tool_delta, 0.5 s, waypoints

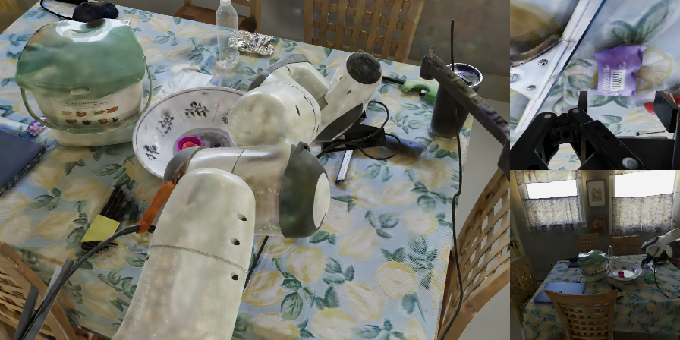R 164 930 1006, -9 88 47, -98 0 -18, 67. Camera 966, 0 73 69, 100 1 0

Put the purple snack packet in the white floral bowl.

R512497525497498495501
